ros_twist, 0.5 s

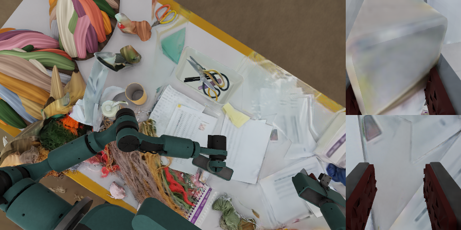R 480 -384 229, 49 4 -87, 7 -100 0, 24. L 300 -114 55, -12 -16 -98, 14 -98 14, 22. Camera 330 95 972, 9 6 -99, 54 -84 0

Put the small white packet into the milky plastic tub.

right_twist: {linear: {x: 0.000, y: 0.000, z: 0.000}, angular: {x: 0.00, y: 0.00, z: 0.00}}
right_gripper: {position: 0.022}
left_twist: {linear: {x: 0.211, y: 0.190, z: 0.144}, angular: {x: -0.01, y: 0.08, z: 0.74}}
left_gripper: {position: 0.018}
